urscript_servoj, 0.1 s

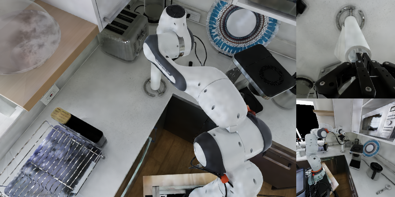R joints 7 12 10 -91 3 116 -20, 654 212 309, 18 14 -97, -57 82 1, 10. Camera 7 275 1143, 45 -1 -89, -3 -100 0
servoj([0.1273, 0.2152, 0.1768, -1.5804, 0.0519, 2.0239, -0.3422])
rq_move(227)

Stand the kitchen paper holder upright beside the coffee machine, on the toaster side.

servoj([0.1269, 0.2180, 0.1778, -1.5967, 0.0556, 2.0619, -0.3549])
rq_move(254)
